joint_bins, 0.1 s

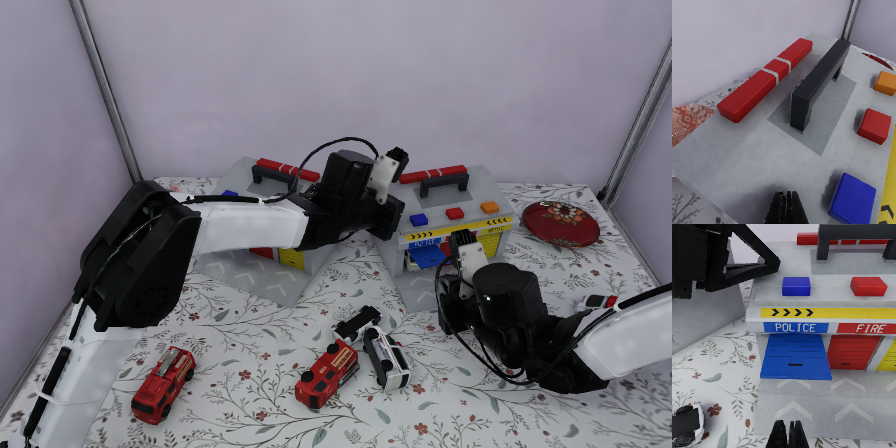R joints 50 99 36 38 31 12, 335 -125 112, 90 28 -34, 30 -95 2, 0. L joints -43 134 104 5 0 0, 486 -54 148, 66 -63 -41, -69 -73 0, 0. Camera -173 39 657, 77 2 -64, 2 -100 -1

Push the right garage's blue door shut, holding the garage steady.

124 136 139 128 126 126 0 128 128 127 129 128 128 0
